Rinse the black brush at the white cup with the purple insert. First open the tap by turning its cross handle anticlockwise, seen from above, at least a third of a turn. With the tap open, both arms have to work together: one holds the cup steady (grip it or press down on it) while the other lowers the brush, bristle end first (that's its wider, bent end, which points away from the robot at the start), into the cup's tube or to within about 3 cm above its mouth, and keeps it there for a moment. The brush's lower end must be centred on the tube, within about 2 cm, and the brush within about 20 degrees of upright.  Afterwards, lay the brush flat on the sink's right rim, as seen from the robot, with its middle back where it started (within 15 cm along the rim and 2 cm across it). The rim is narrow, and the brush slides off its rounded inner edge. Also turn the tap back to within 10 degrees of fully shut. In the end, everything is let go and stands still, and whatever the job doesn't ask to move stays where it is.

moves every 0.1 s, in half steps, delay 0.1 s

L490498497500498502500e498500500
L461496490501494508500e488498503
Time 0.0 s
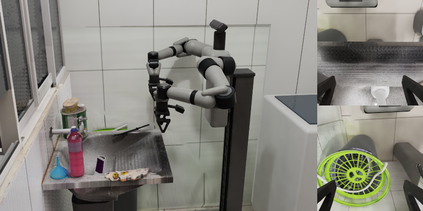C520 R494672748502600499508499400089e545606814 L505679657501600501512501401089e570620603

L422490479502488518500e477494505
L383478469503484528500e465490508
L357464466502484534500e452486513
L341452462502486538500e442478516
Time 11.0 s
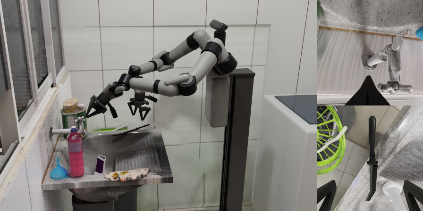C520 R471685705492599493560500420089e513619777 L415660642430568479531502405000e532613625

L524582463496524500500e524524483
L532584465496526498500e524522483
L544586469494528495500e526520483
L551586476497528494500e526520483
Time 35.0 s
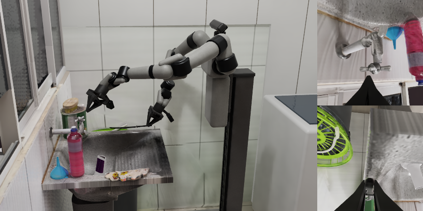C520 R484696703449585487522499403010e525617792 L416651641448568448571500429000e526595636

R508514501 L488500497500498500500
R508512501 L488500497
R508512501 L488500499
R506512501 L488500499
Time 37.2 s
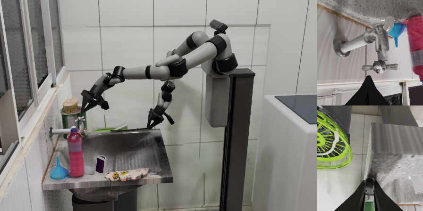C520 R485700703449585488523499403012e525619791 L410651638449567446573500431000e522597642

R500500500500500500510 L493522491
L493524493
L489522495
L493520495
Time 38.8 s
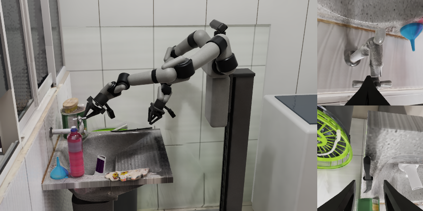C520 R488692703456589488524499403039e524613792 L414657634434567467545501411000e529596631

R486470498503500490509 L510500479496518498500
R484472498505500491516 L509498477496518498500
R488474499506500483515 L507500473498524500500
R481464494504500482522 L504500464498526500500
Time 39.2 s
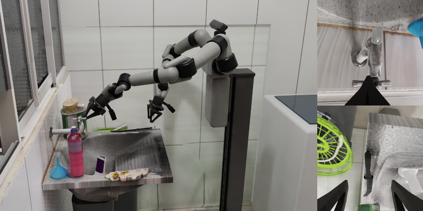C520 R488687703466594491523499403060e522610791 L414657634429568479530501404000e531595629

R480464496506500483515 L502500462496524500500
R486474496506500487516 L498498462496524500500
R487476494503500490509 L491496469498526502500
R492482497501500492508 L487496474500518502500
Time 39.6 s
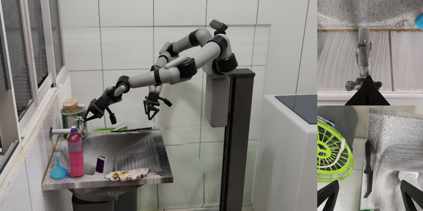C520 R486682702477597494523500403083e519607788 L415658628427568493509500400000e531595629

R490484499500500496500 L486496478500510502500
R490488499 L490498497500506500500
R492492499 L494496503
R492492499 L499484506500500502505
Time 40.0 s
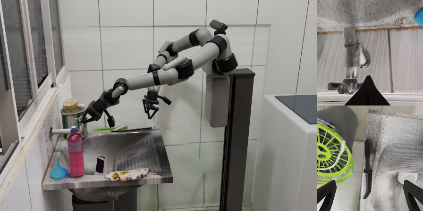C520 R485681702481598495523499403089e519606787 L414658624427568498502500400000e528596632

R494492499 L507474505500500504505
R492494499 L513466506500500502505
R494494499 L515468492498498502505
L519476490498494500540
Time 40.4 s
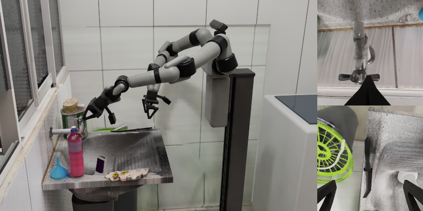C520 R485680702480598495523500403089e518606787 L415654627426568500501501400000e530594630

L524484501500492496540
L524484505501494494536
L522482501499494494517
L520484498499492494507
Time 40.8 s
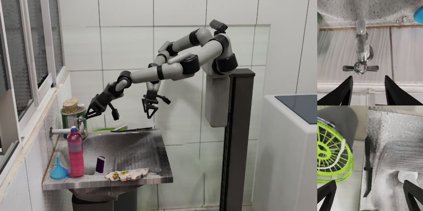C520 R484680702480598495523500403089e518606787 L419651627428570498504501400045e534590627

L518488502498494496500
L516488502498496496500
L516490500498494496500
L514492498498494496500
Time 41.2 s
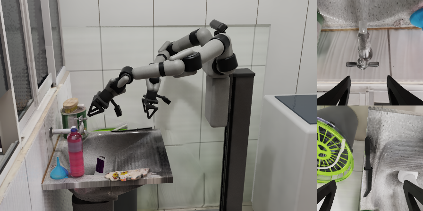C520 R484680702480598495523500403089e518606787 L422649628430572496507501400048e536587626

L514494502498496496540
L514496502500496496540
L514496502500496496527
L512496499498496496508
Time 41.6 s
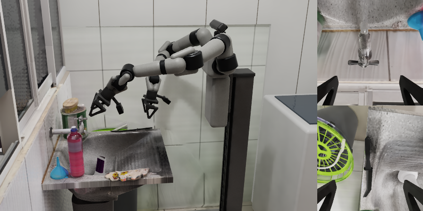C520 R484680702480598495523500403089e518606787 L424647629432573494510501400082e537585625

L512496499
L512496501498496498500
L512496499500496496500
L512496499500496496500
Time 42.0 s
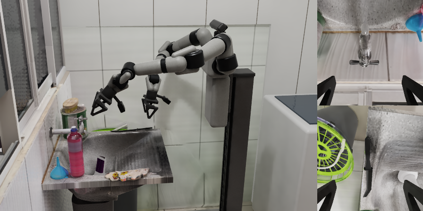C520 R484680702480598495523500403089e518606787 L425646630434575493511501401088e539584624

L510496499
L510496499498496498500
L512496499498494496500
L512496501498496496500
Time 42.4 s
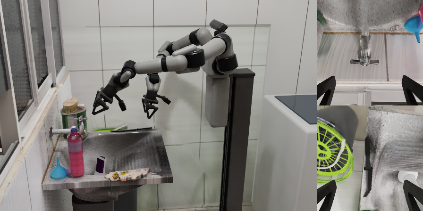C520 R484680702480598495523500403089e518606787 L427645630435576492513501401088e539583624

L512496501498496498500
L510500499
L506500497
L504500496
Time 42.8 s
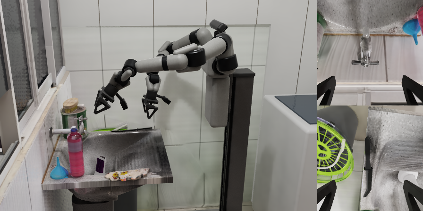C520 R484680702480598495523500403089e518606787 L428645631437577491515500401088e540582624

L502500496
L504500496
L502500498
hold
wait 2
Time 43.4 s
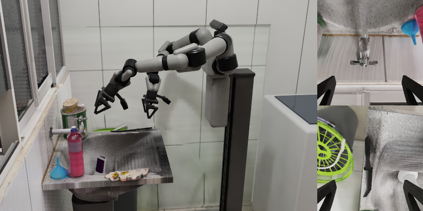C520 R484680702480598495523500403089e518606787 L429645630437577490515500401088e540582624

hold
hold
hold
hold
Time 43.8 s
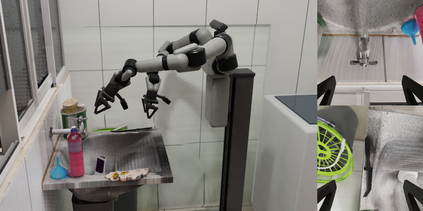C520 R484680702480598495523500403089e518606787 L429645630437577490516499401088e540582624

hold
hold
hold
hold
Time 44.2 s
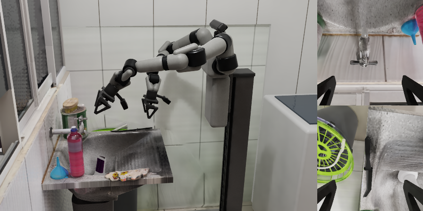C520 R484680702480598495523500403089e518606787 L429645630437577490516499401088e540582624

hold
hold
hold
hold
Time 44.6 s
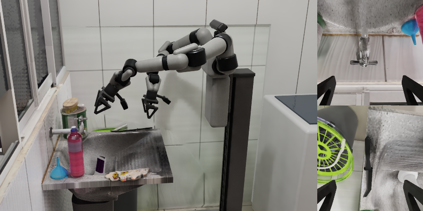C520 R484680702480598495523500403089e518606787 L429645630437577490516499401088e540582624

done
